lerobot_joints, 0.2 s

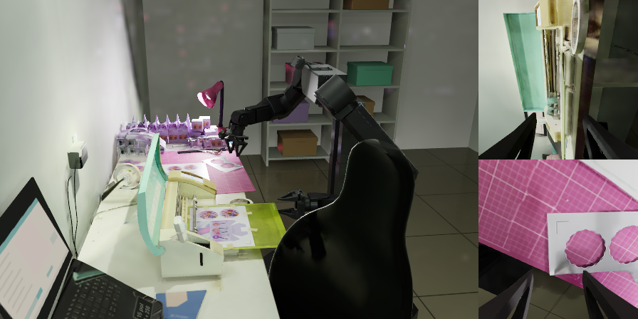R joints -15 53 36 -114 -50 -8 82, 330 -276 83, 15 7 -99, 55 -84 2, 54. L joints -41 -15 -9 97 -86 36 -13, 197 226 40, 100 -2 1, 1 2 -100, 50. Camera 502 1789 805, -9 -94 -34, -100 9 0
{"right_j1.pos": -15.2, "right_j2.pos": 53.3, "right_j3.pos": 35.7, "right_j4.pos": -114.0, "right_j5.pos": -50.2, "right_j6.pos": -7.5, "right_j7.pos": 81.8, "right_grip.pos": 54, "left_j1.pos": -41.1, "left_j2.pos": -14.8, "left_j3.pos": -9.4, "left_j4.pos": 97.0, "left_j5.pos": -85.8, "left_j6.pos": 36.1, "left_j7.pos": -13.0, "left_grip.pos": 50}

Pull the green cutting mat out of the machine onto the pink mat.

{"right_j1.pos": -14.8, "right_j2.pos": 53.6, "right_j3.pos": 35.7, "right_j4.pos": -114.5, "right_j5.pos": -50.5, "right_j6.pos": -7.6, "right_j7.pos": 80.6, "right_grip.pos": 55, "left_j1.pos": -39.7, "left_j2.pos": -14.3, "left_j3.pos": -9.9, "left_j4.pos": 97.4, "left_j5.pos": -84.5, "left_j6.pos": 33.8, "left_j7.pos": -12.8, "left_grip.pos": 50}
